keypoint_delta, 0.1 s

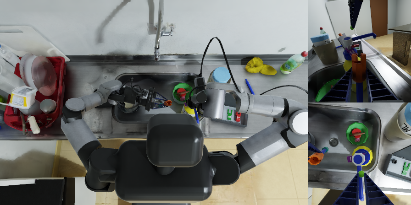R 204 910 319, -2 93 37, 99 -2 11, 13. L 64 990 343, 97 2 -22, -22 16 -96, 28. Camera 1218, 0 94 33, 100 0 0

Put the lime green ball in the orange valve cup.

R466514502476499489459500504 L500500500506496527494505474
